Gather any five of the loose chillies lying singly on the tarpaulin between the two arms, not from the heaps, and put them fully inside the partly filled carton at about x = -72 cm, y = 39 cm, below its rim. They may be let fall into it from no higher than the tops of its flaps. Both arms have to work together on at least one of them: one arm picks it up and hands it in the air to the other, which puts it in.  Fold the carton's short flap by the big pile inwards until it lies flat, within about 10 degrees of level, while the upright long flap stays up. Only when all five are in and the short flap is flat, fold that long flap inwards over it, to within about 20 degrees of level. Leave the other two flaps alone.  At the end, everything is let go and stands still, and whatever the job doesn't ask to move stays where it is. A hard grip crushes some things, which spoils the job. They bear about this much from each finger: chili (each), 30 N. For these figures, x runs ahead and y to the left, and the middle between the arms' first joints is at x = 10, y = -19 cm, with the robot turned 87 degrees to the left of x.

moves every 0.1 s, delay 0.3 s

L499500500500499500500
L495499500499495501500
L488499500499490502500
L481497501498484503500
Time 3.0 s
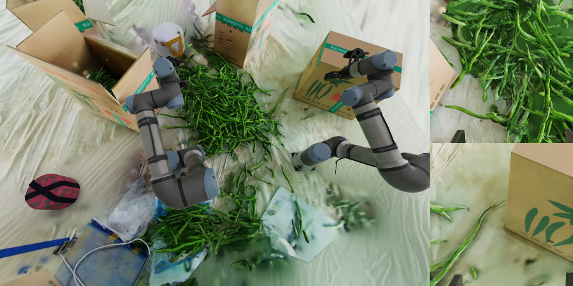C568 R677697433498587549600499505088 L452702416497590544600500507088

L473494502498477504500
L466491503499471505500
L461487503500466507500
L457483504502462508500
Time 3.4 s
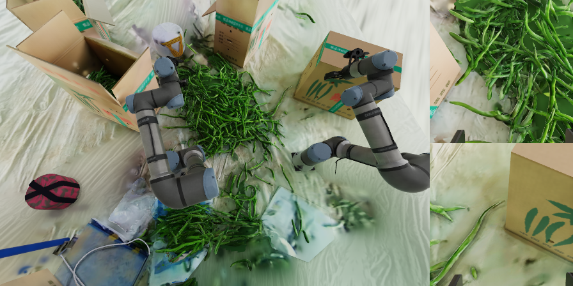C568 R677697433498587549600499505088 L449702416491590542599502516088

L454479505505459509500
L453474506508457511500
L454470506511457512500
L456467507513458512500
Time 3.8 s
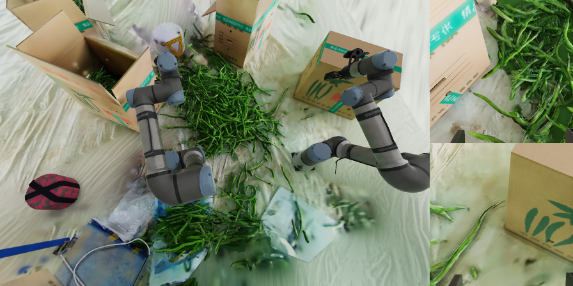C568 R677697433498587549600499505088 L439699416475589537590507544088

L460465507516460513500
L464464508517463512500
L469465507517467512500
L475467507516472511500
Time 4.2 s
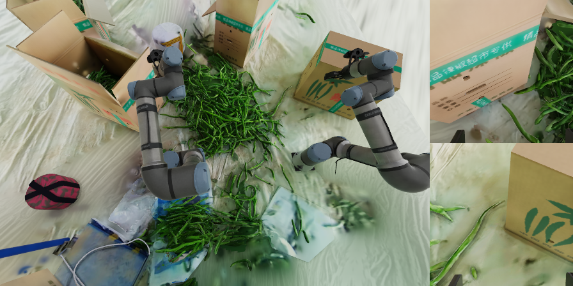C568 R677697433498587549600499505088 L428692417454583531567510573088

L480472506514478509500
L486478505511484507500
L491485503508490504500
L495491502505494502500
